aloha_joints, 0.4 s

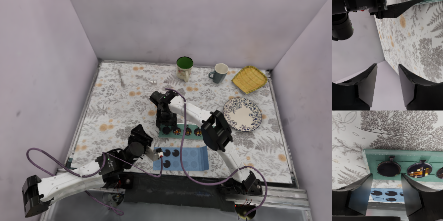R joints 49 138 118 -67 -1 49, 277 58 28, 2 4 -100, 0 -100 -4, 53. L joints -62 36 20 -17 -35 69, 210 175 148, 83 -33 -45, -42 17 -89, 41. Camera -100 44 937, 47 2 -88, 4 -100 0
[-1.083, 0.622, 0.342, -0.304, -0.606, 1.213, 0.44, 0.851, 2.402, 2.057, -1.177, -0.022, 0.861, 0.57]

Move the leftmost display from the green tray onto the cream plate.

[-1.080, 0.622, 0.344, -0.313, -0.599, 1.211, 0.44, 0.850, 2.431, 2.060, -1.180, -0.016, 0.860, 0.57]
